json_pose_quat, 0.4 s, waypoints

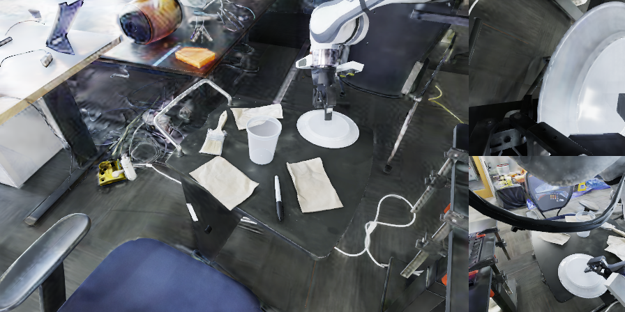R 537 -246 -3, -30 48 -83, -42 71 56, 88. Camera 427 585 599, 34 -63 -70, -88 -47 0
{"arm": {"position": [0.537, -0.246, -0.003], "rotation": [0.083, 0.255, -0.922, -0.281], "gripper": 0.088}}

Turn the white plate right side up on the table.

{"arm": {"position": [0.537, -0.245, -0.006], "rotation": [0.076, 0.252, -0.925, -0.272], "gripper": 0.044}}
